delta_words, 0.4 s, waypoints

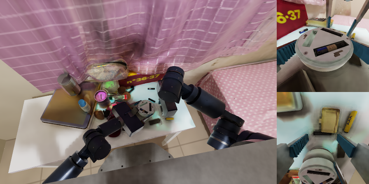R 127 674 286, 0 100 0, 19 0 -98, 65. L 34 660 278, 74 38 56, 61 0 -80, 91. Base. Head -10 60. Camera 701, 0 87 50, 100 0 0

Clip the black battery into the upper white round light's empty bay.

R down 9 tipaway 0 open 1 L right 0 tipaway 0 close 16 B500500500 E500500
